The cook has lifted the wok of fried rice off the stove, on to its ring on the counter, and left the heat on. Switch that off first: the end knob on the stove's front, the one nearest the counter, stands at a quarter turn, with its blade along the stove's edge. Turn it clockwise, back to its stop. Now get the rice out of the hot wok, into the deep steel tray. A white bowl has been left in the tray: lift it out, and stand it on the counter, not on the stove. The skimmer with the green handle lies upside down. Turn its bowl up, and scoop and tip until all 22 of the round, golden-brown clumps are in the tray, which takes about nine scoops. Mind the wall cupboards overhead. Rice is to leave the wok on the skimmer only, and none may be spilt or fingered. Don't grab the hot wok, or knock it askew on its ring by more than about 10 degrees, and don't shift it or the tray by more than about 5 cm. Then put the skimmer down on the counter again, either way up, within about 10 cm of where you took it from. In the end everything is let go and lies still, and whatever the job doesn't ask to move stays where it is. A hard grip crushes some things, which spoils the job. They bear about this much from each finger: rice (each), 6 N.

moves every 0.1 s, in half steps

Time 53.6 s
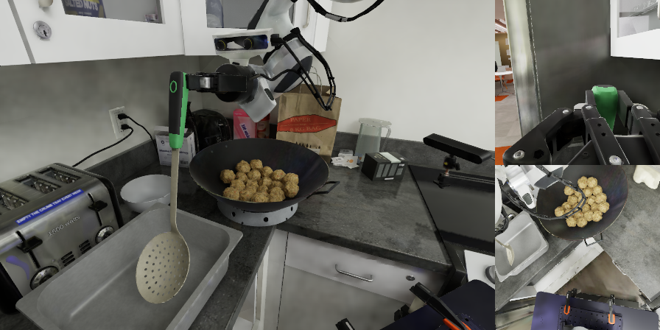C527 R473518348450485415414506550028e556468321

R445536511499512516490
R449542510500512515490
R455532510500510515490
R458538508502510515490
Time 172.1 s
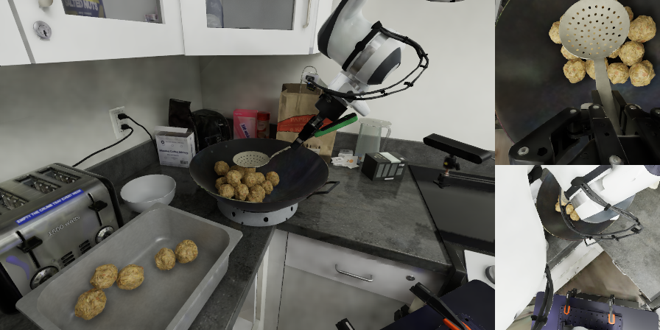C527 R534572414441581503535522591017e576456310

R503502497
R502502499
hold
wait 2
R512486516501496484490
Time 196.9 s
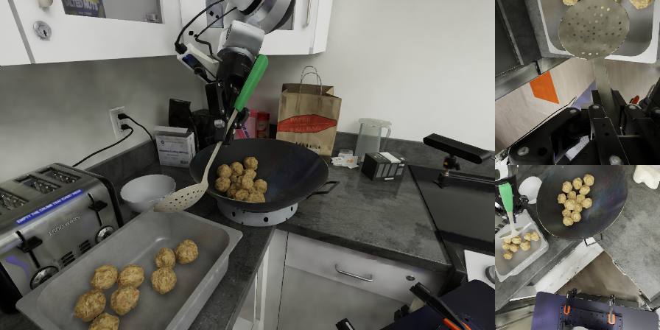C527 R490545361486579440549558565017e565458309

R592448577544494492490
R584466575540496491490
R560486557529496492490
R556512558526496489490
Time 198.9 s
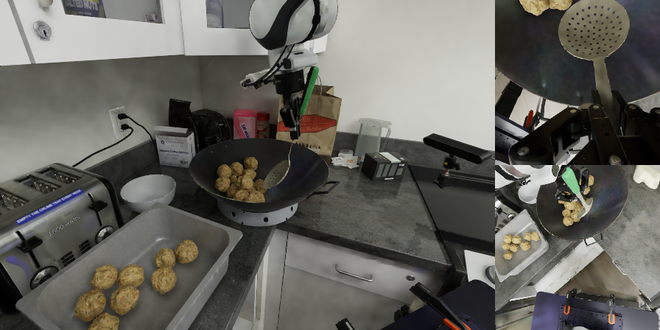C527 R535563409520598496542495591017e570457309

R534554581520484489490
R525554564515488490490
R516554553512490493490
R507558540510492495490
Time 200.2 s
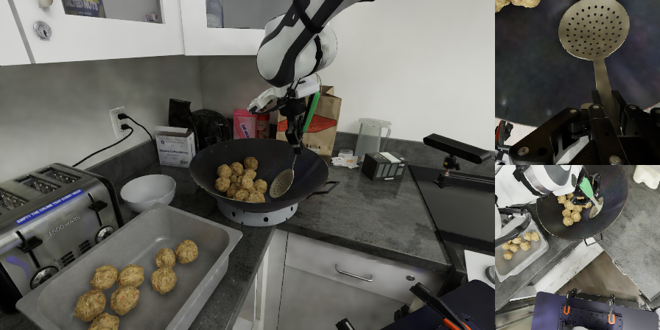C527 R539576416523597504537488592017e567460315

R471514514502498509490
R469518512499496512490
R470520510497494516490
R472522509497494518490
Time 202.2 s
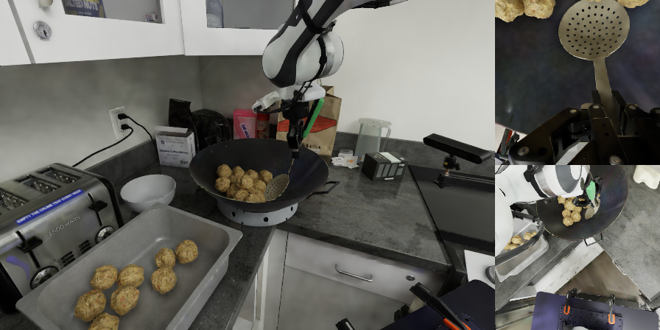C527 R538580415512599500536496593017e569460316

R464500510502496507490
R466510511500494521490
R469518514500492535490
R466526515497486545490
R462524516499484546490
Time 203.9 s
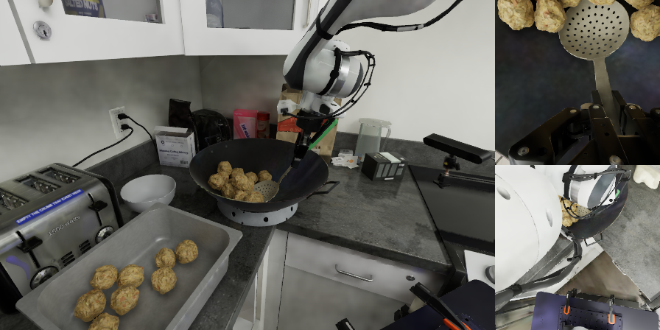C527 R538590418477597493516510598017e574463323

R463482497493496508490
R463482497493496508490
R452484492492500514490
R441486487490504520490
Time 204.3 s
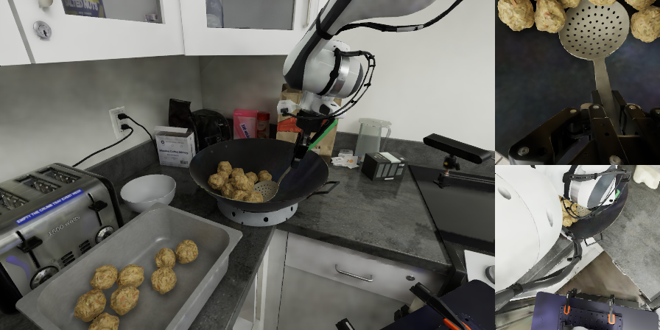C527 R537590418476597493517511598017e574464323

R435484481486506519490
R436480477485506516490
R440470470483508509490
R446462463482508505490
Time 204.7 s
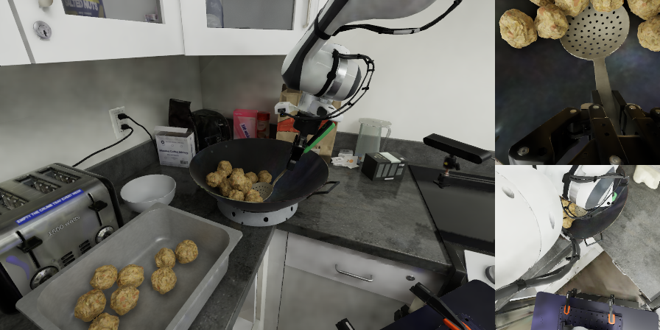C527 R533591416472596491520515597017e573464324

R448456457479508500490
R452450452478508498490
R459456455480506504490
R466464459481504513490
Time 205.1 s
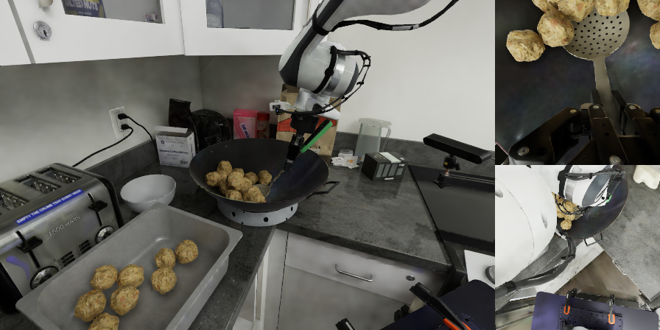C527 R530589412471595486524522595017e573463323

R477482466483504528490
R488496471484504539490
R495512475485504550490
R497522480487504552490
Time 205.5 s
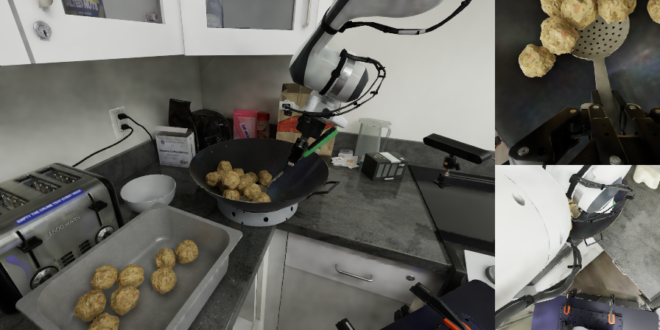C527 R531591409455588483523530592017e576464324

R498514487491502545490
R496502493493500538490
R497476497496498526490
R501458498499496518490
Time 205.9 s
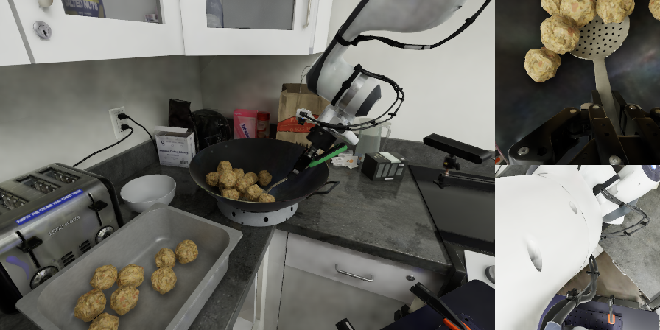C527 R533595409443580483521534592017e579466328

R507442498502496513490
R509434497505496512490
R512424493507498512490
R514420487509498513490
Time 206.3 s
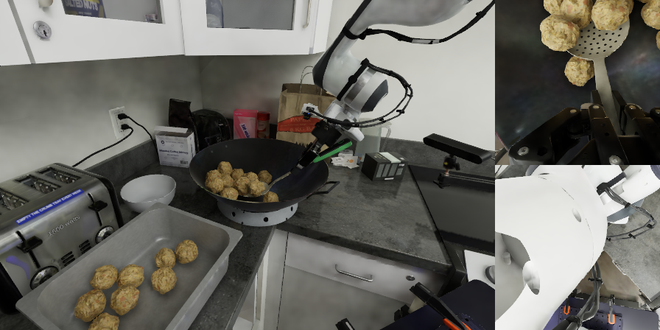C527 R536591410441580486519530593017e581464326

R506428495508498515490
R498438501506496514490
R490450505504494514490
R488462507503494511490
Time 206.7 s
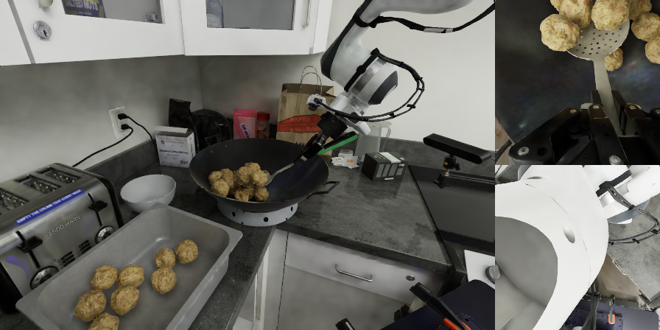C527 R537585412438578490517525595017e582462322

R487468509501494511490
R488470513499494510490
R490468518499494510490
R492468521501496511490
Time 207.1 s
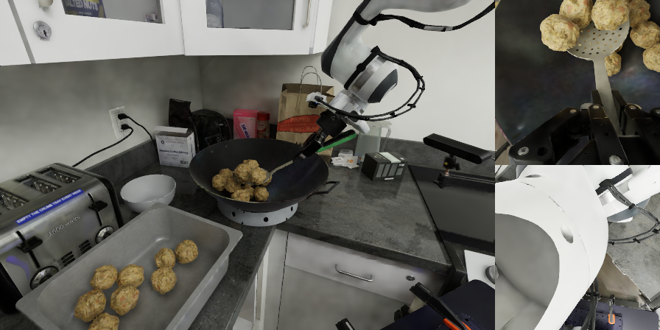C527 R536583413437577491515523596017e582462322

R492474519500496508490
R494478513498498508490
R493482508496498507490
R494482507496498507490
R494484507496498507490
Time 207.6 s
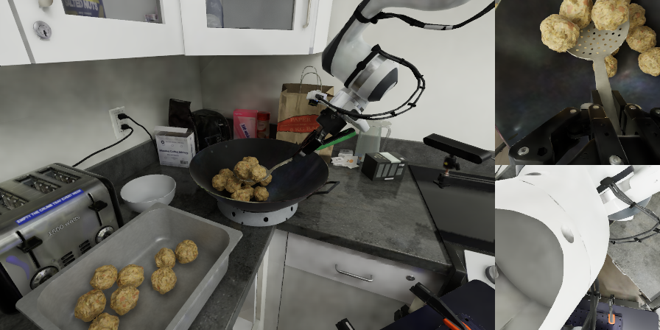C527 R536582414436577492514522597017e582462322

R494484507496498507490
R494486507496498505490
R496492505
R497498503
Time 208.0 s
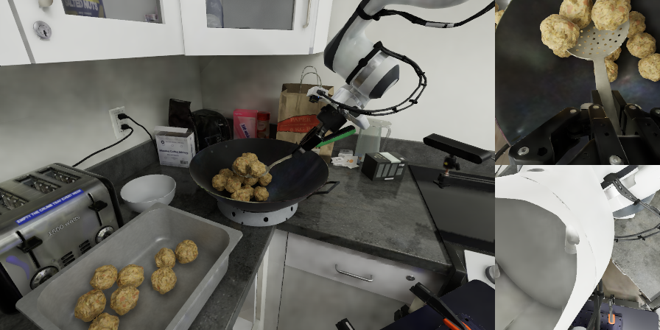C527 R536580415434575491513523596017e583462322

R498504501
R498506499
R500504500
hold
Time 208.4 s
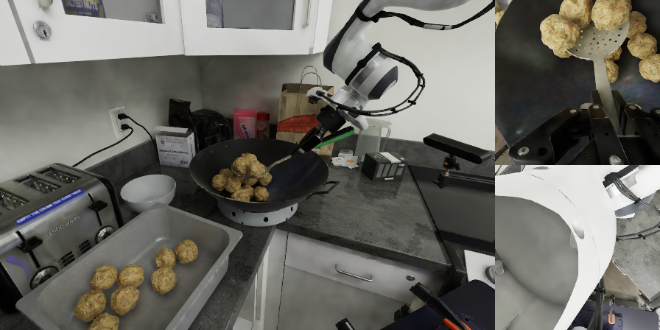C527 R535580415434575490512524596017e583462323

hold
hold
hold
hold
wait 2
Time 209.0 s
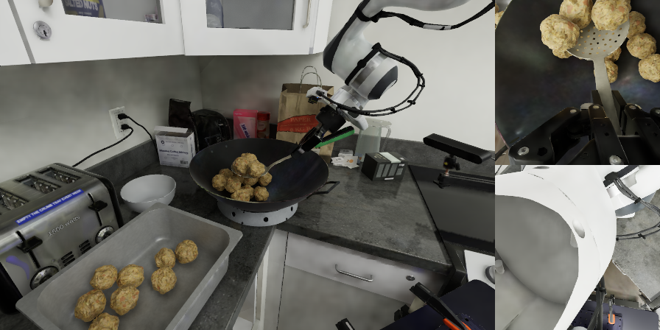C527 R535580415434575490513524596017e583462323

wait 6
R493472494493496494490
R484444491486492490490
R467420484484486489490
R452408479486482490490
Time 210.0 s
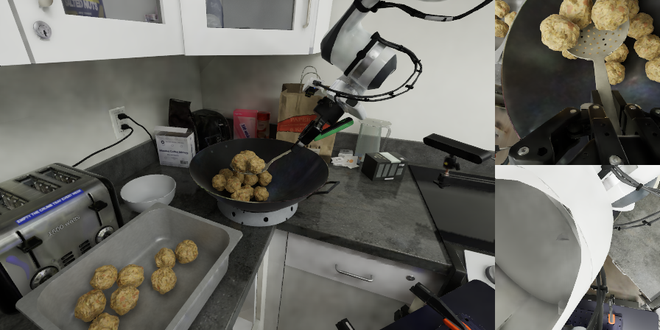C527 R534573414438576483510529595017e583462322

R437422465490476491490
R429440452493472494490
R426456447495470496490
R424478440497468497490
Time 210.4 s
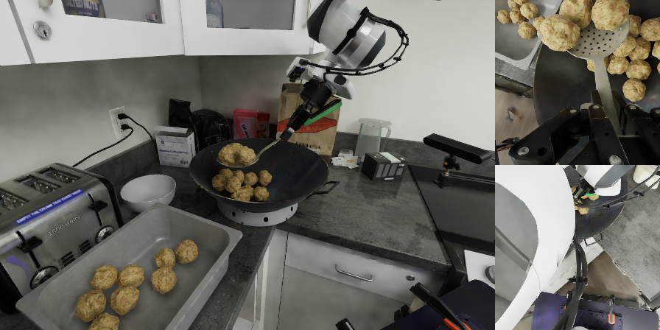C527 R524563407443577472498533595017e580460319

R426492439499468498490
R429500437500468500490
R430510433500470500490
R433518430501470502490
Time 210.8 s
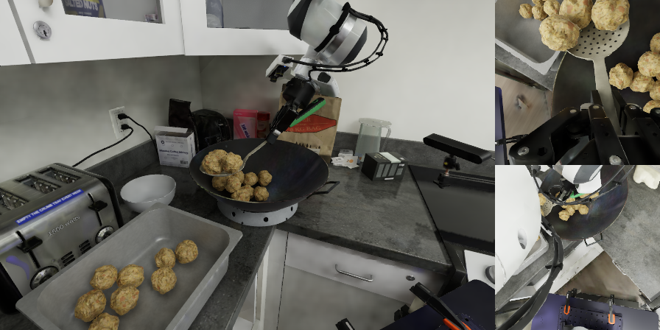C527 R513563398449578463485534593017e577460318

R436524429501470502490
R441534424501470502490
R444540421503470503490
R446544421503472503490
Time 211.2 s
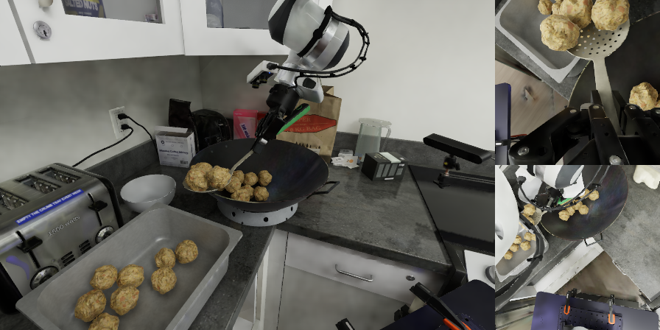C527 R504566387454577456473535590017e574459317

R448546422505472504490
R448548422508474502490
R451550427508476502490
R451554427504478499490
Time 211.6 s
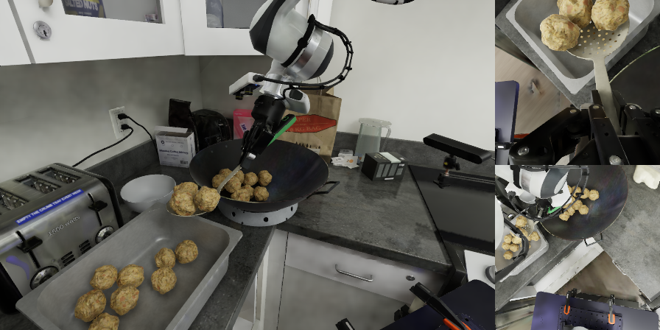C527 R497570376459577450462536586017e572460316

R451556427499478496490
R459552440497482495490
R461552455490486491490
R464554466486492485490
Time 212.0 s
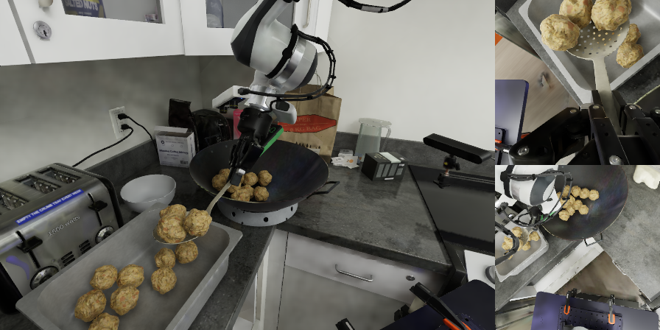C527 R492576366467576445457540581017e568461317

R468550476479498479490
R468544482473502477490
R470536487470508474490
R473530492468512474490
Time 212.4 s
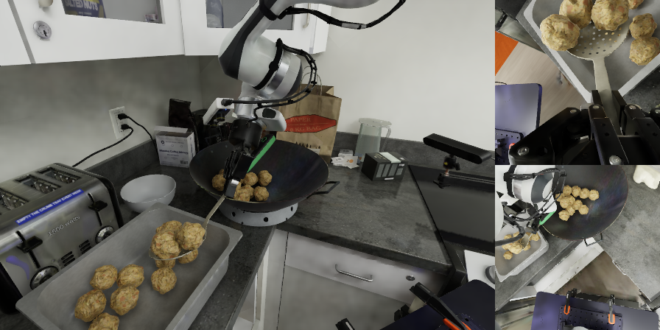C527 R489580362474574438463552577017e565465322

R476526495471516473490
R478524496471518473490
R479520494471518473490
R479516494471518471490
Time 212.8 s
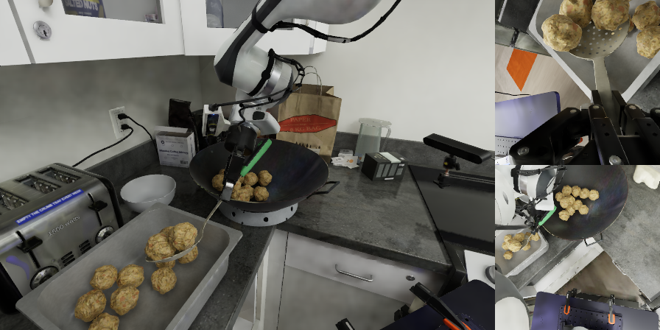C527 R487583361477567429482568571017e562470328

R475510493473520471490
R473504492475522472490
R469498491475522472490
R467494490475524472490
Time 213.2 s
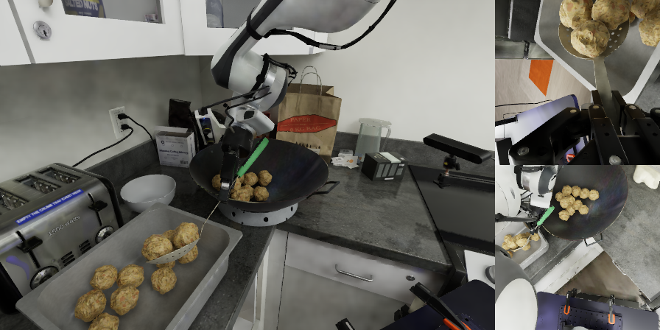C527 R486582360480563425502577564017e560474331

R464490489474524474490
R461488491473524473490
R460486488473524473490
R459484490473524473490
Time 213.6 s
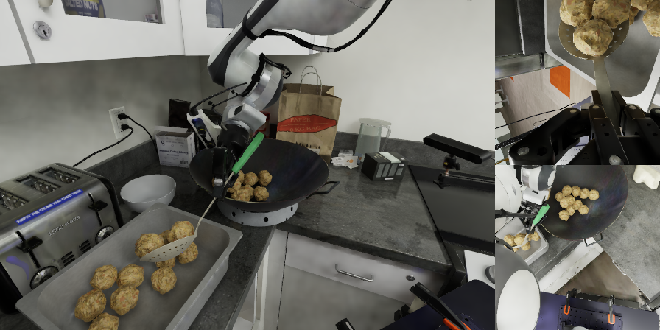C527 R484580359480558421520581555017e558475332

R457478489473524473490
R457470489473522473490
R457458491473520473490
R458450494473520471490
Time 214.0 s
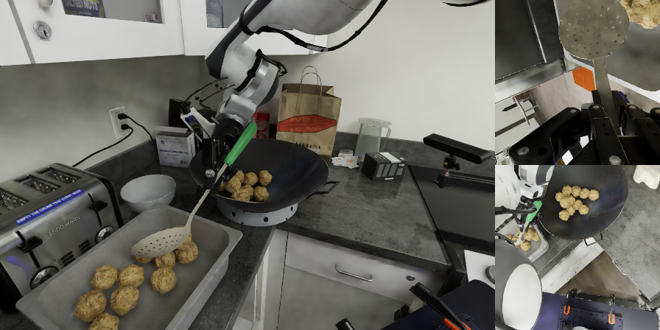C527 R481572357480551416541582540017e557477333

R462456495476516476490
R465464498478512481490
R471486500484508489490
R475504501489504495490
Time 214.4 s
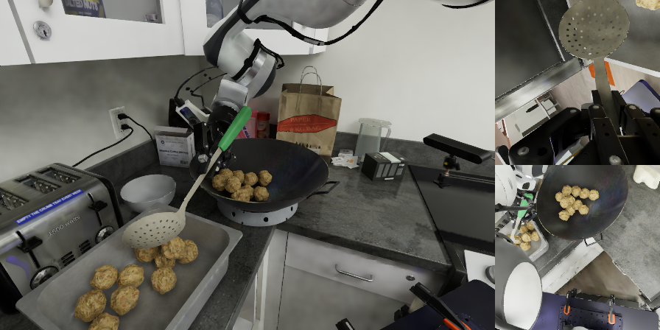C527 R478564356480546413551580531017e557478333

R477516500492502500490
R479520500493502502490
R479520500495502503490
R479518500
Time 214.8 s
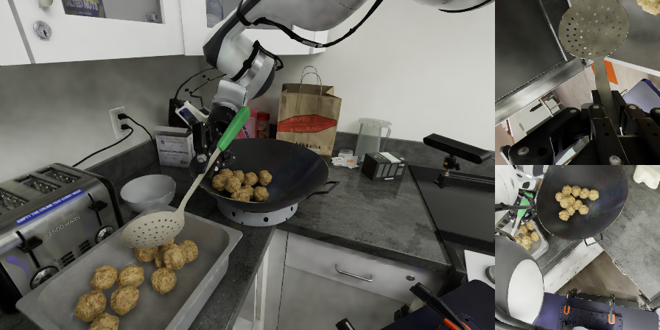C527 R478564356480544413552580529017e556479334

R484516499
R488512499
R494506500
hold
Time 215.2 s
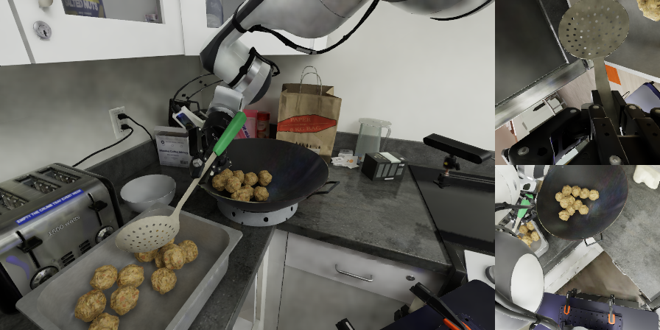C527 R475566356479543412552581527017e554481335

R503496503
R504496501
R504496499
R503498497
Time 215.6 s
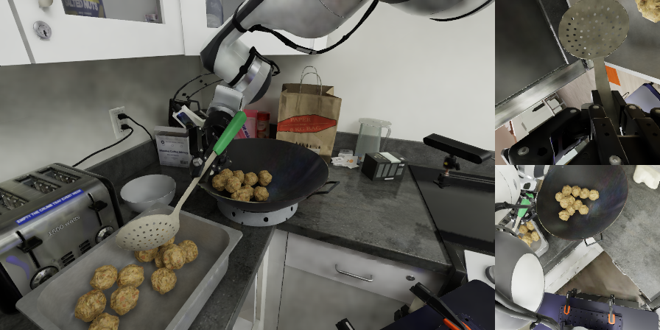C527 R475566357479543412552581528017e554481335

R503498497
R503498497
R503498497
R503498497
R503498497
R503498497
R503498497
R503498497
R503498497
R503500497
hold
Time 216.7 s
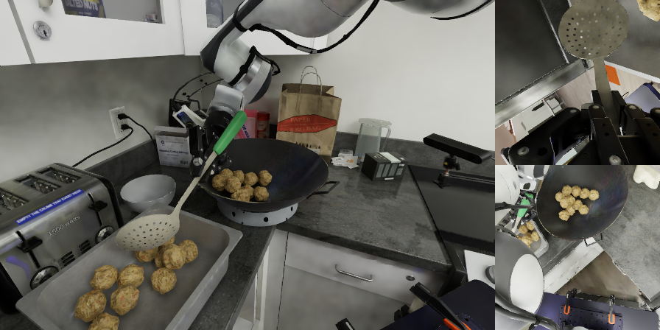C527 R476566356479543412551581528017e554481335

hold
hold
hold
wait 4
R525506505510504507490
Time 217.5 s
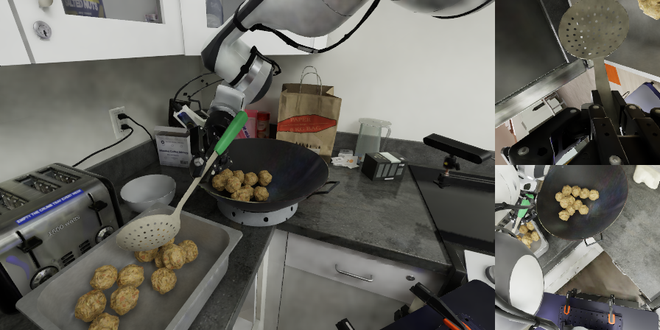C527 R476566356479543412551581528017e555480334

R551510511518506516490
R577500521528508519490
R595488526534508518490
R600460534541508510490
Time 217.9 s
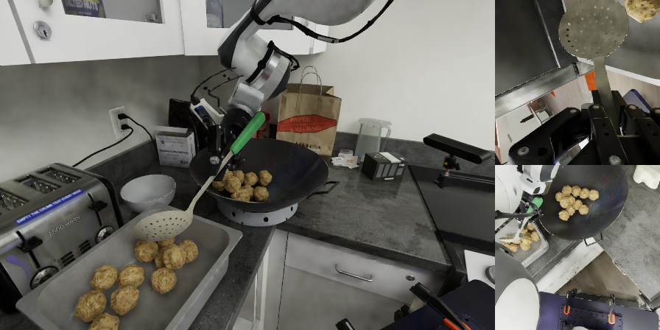C527 R485566360471549418544583534017e561473330

R601438540543506502490
R597418547547506497490
R595408553548504493490
R591416558547502489490
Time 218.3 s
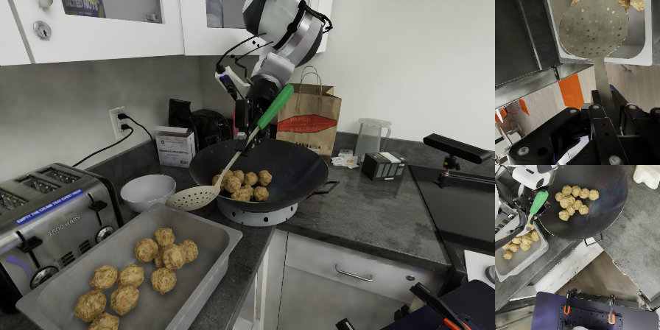C527 R499554368469565431545574549017e569462319

R588428563546502486490
R578460569543500481490
R568488572542498479490
R560518578538496476490
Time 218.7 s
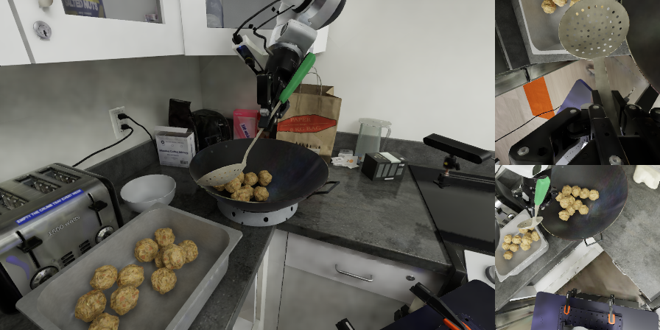C527 R511546377474580446550559563017e574456310

R553536580537494473490
R550546584535494473490
R548550583535494473490
R544550584536494471490
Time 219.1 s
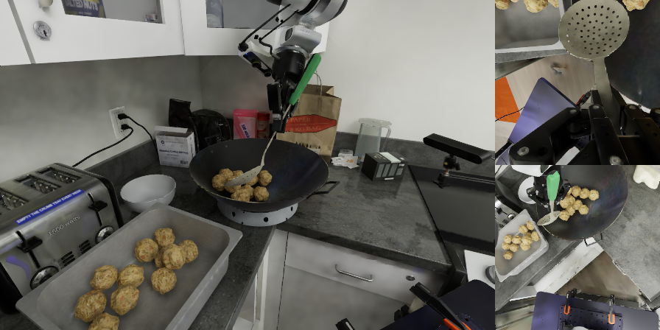C527 R520551387486590460554541574017e574456309

R543552586536492471490
R541550587536490469490
R540550589536490469490
R540546591535486467490
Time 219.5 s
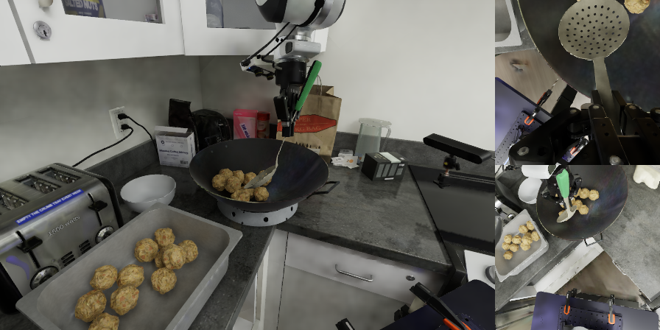C527 R527558398501597475553521582017e573456309

R541540594535482467490
R540536597535478467490
R540534597535474467490
R537536592532476468490
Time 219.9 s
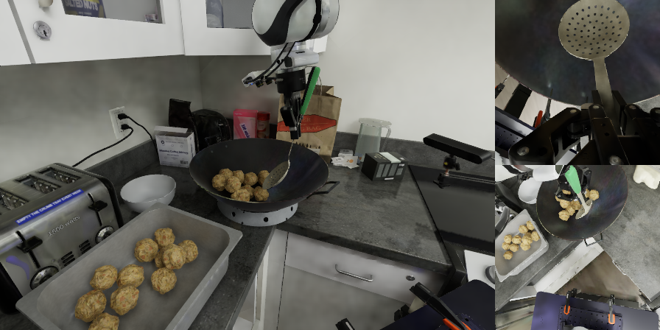C527 R535562409518598492545499589017e572457312

R533538585530476469490
R521544569524482476490
R511550555520486483490
R502554542514492489490
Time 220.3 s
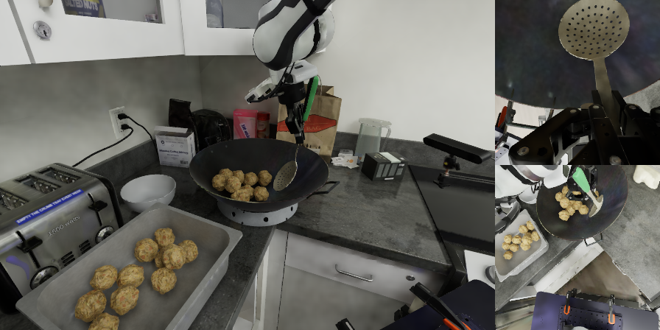C527 R540569416528596503536487592017e570459314

R496556534511494493490
R492540527511496493490
R487524521511496493490
R483512516512494495490
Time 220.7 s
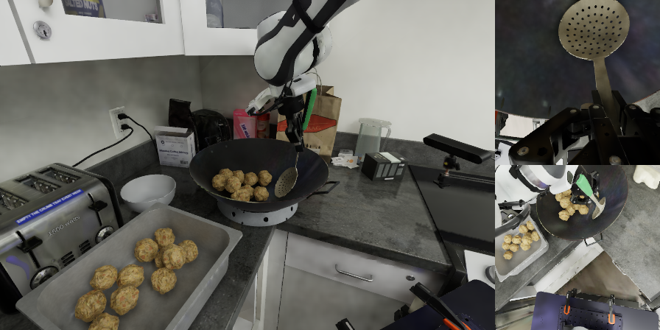C527 R540575416530595505534485593017e568460316

R479506515511494497490
R479504515510494501490
R481504513510494503490
R483504514508492507490
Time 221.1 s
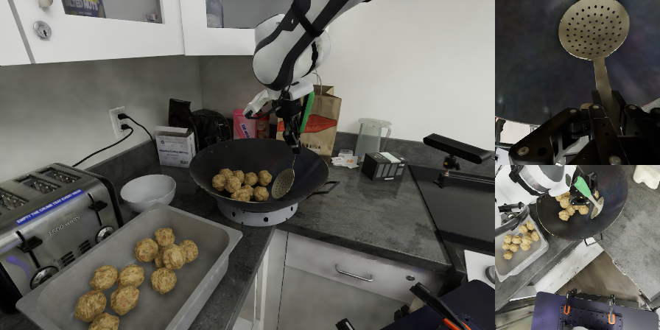C527 R538576416529595507532484593017e568460316

R482504511506492508490
R482504511505490512490
R480504511502490513490
R480508513500490521490
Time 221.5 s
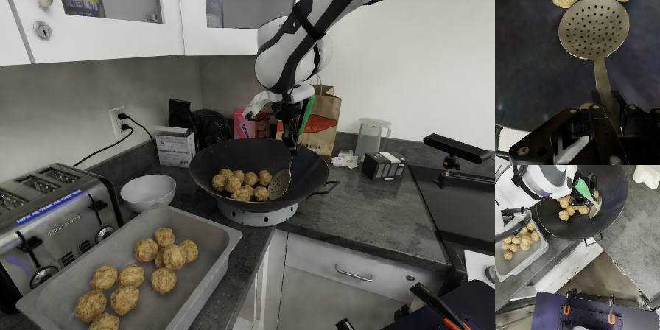C527 R537578416525597508530484594017e569460315

R480510513497490524490
R479508515500490523490
R474508517500490523490
R468508518501490523490
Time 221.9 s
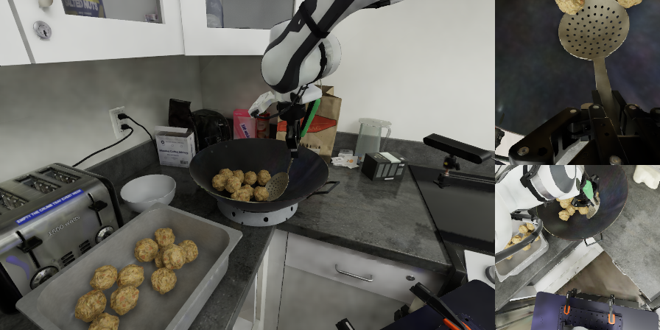C527 R537580417516599506528490595017e570460316

R461508518501490525490
R457508519500492527490
R453504517502492521490
R457500519504494516490
